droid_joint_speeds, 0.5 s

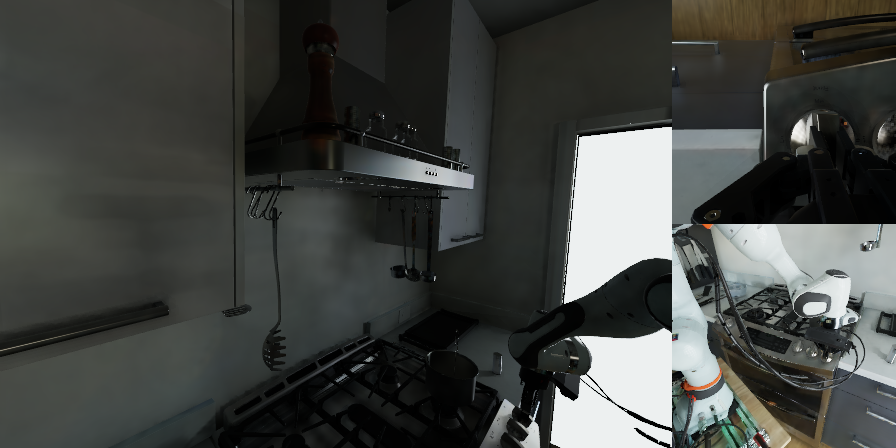R joints -21 -2 -7 -144 9 146 -54, 429 -216 41, 9 4 -99, -32 95 1, 12. Camera -6 688 703, 89 -45 -9, -45 -89 2

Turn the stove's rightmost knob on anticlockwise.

[0.04, -0.08, 0.00, -0.19, -0.23, 0.32, -0.62, 1.00]
